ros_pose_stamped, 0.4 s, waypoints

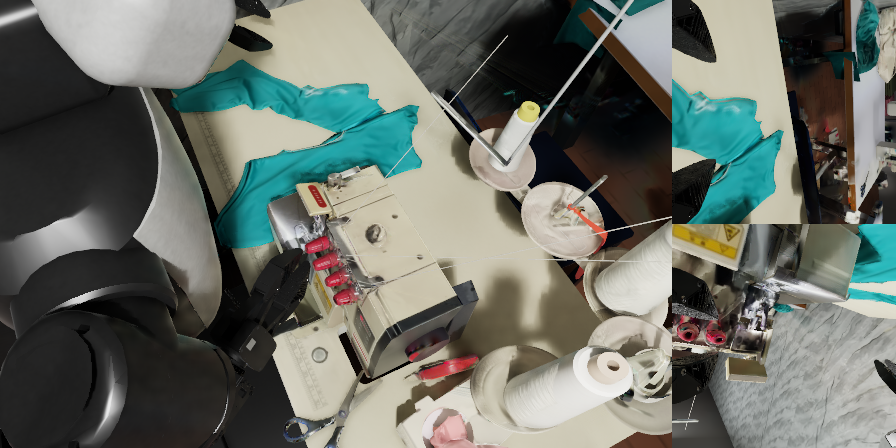R 198 -48 179, 87 49 4, -16 20 97, 33. L 380 434 177, 75 -33 -57, -38 -93 4, 92. Camera 89 -356 834, 24 45 -86, 88 -48 0
right_pose: {position: {x: 0.1978, y: -0.0483, z: 0.1793}, orientation: {x: 0.270, y: 0.638, z: 0.573, w: 0.438}}
right_gripper: {position: 0.0328}
left_pose: {position: {x: 0.3799, y: 0.4345, z: 0.1772}, orientation: {x: 0.870, y: -0.161, z: 0.453, w: 0.107}}
left_gripper: {position: 0.0924}

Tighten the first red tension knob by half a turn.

right_pose: {position: {x: 0.2139, y: -0.0381, z: 0.1843}, orientation: {x: 0.239, y: 0.680, z: 0.525, w: 0.453}}
right_gripper: {position: 0.0317}
